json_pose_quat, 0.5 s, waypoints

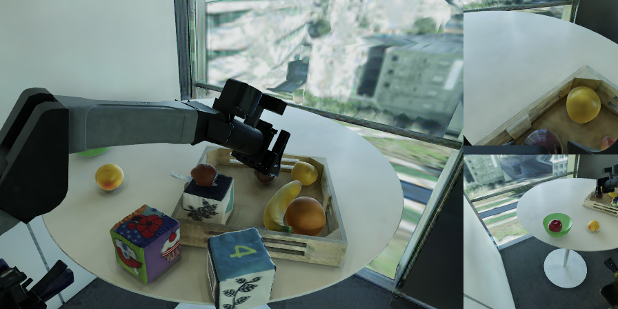R 675 -162 41, 82 -20 -53, -24 -97 0, 66. Camera 156 -405 402, 72 47 -50, 56 -83 3
{"arm": {"position": [0.675, -0.162, 0.041], "rotation": [0.058, 0.869, -0.104, 0.480], "gripper": 0.066}}

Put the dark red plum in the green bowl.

{"arm": {"position": [0.673, -0.160, 0.031], "rotation": [0.054, 0.875, -0.102, 0.470]}}
